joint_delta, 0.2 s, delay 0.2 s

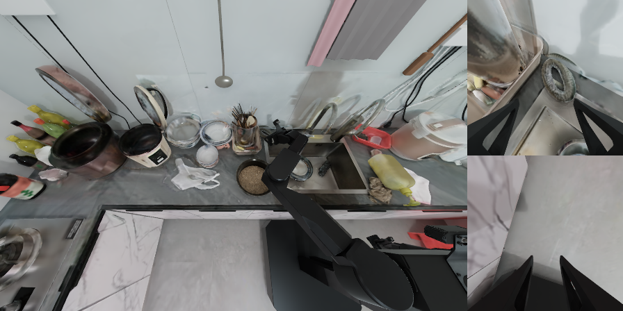R joints 1 24 -13 -4 -59 6 5, 147 -530 -519, 12 -31 -94, -94 -34 0, 43. L joints 82 -33 -88 73 93 74 -34, 757 334 70, 58 42 -70, 56 -83 -3, 91. Torso joints 140. Base. Camera 218 569 756, 50 1 -87, 0 -100 -1

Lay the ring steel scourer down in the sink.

R500500500500500500500501 L489553520391496483523501 B500500500
